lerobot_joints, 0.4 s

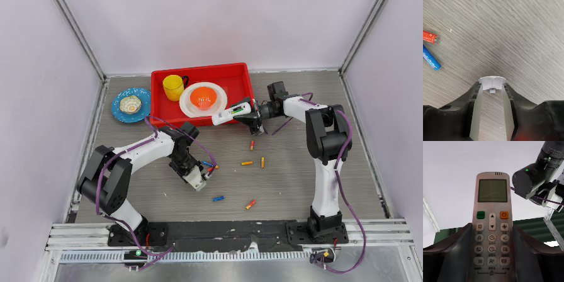R joints 12 124 84 -25 -83 116, 388 -42 175, -17 98 -10, -99 -17 1, 47. L joints -33 92 56 -53 13 106, 230 144 36, -12 -21 -97, -65 75 -8, 26. Camera -176 18 947, 50 3 -86, -1 -100 -4
{"right_j1.pos": 12.5, "right_j2.pos": 123.7, "right_j3.pos": 84.0, "right_j4.pos": -25.1, "right_j5.pos": -83.2, "right_j6.pos": 115.5, "right_grip.pos": 53, "left_j1.pos": -33.3, "left_j2.pos": 92.4, "left_j3.pos": 56.4, "left_j4.pos": -52.5, "left_j5.pos": 13.4, "left_j6.pos": 105.8, "left_grip.pos": 30}

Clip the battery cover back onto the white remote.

{"right_j1.pos": 12.5, "right_j2.pos": 123.7, "right_j3.pos": 84.0, "right_j4.pos": -25.1, "right_j5.pos": -83.2, "right_j6.pos": 115.5, "right_grip.pos": 41, "left_j1.pos": -24.1, "left_j2.pos": 97.1, "left_j3.pos": 61.8, "left_j4.pos": -58.4, "left_j5.pos": 29.2, "left_j6.pos": 100.9, "left_grip.pos": 18}
